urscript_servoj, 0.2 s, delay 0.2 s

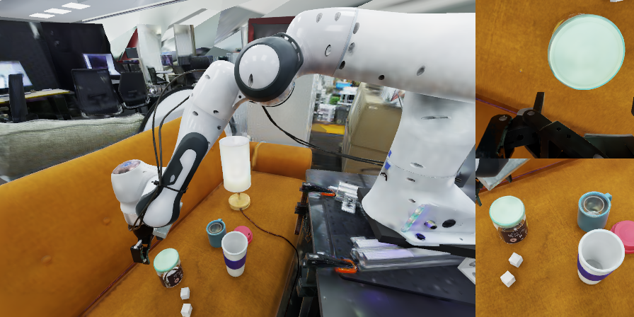R joints -7 81 18 -69 -31 148 14, 690 93 146, 2 2 -100, -14 99 2, 89. Camera 279 424 732, 24 -85 -48, -97 -25 -4
servoj([-0.1239, 1.4143, 0.3192, -1.2051, -0.5497, 2.5758, 0.2391])
rq_move(1)

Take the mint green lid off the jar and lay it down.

servoj([-0.1273, 1.4176, 0.3219, -1.1969, -0.5452, 2.5666, 0.2258])
rq_move(0)
